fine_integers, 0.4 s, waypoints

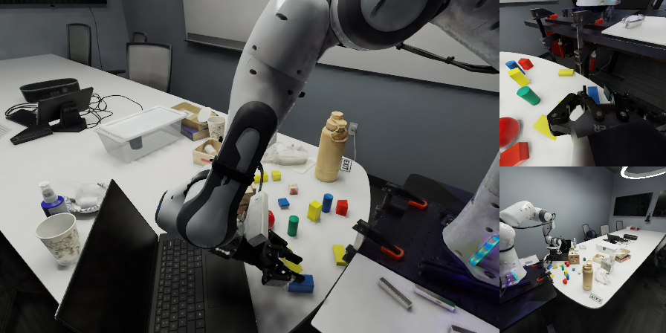R 291 207 68, -69 -52 -50, -61 80 0, 47. Camera 120 598 609, 54 -65 -54, -76 -65 2
29061,20714,6810,6782,-20123,3926,4688

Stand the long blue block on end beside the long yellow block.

28348,20190,2506,6835,-20083,3886,4724
